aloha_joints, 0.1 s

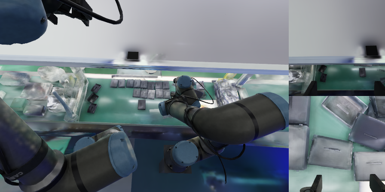R joints -69 -90 -144 -27 78 14, 418 -296 48, 25 -15 -96, 8 -98 18, 74. L joints -62 -67 -47 -130 78 26, 264 177 741, 50 1 -87, -1 -100 -2, 88. Camera -135 -45 1023, 49 1 -87, 4 -100 1
[-1.080, -1.167, -0.827, -2.265, 1.368, 0.451, 1.00, -1.208, -1.573, -2.508, -0.470, 1.357, 0.244, 0.84]

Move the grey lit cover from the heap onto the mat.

[-1.080, -1.167, -0.827, -2.265, 1.368, 0.451, 1.00, -1.364, -1.568, -2.502, -0.449, 1.414, 0.076, 0.84]
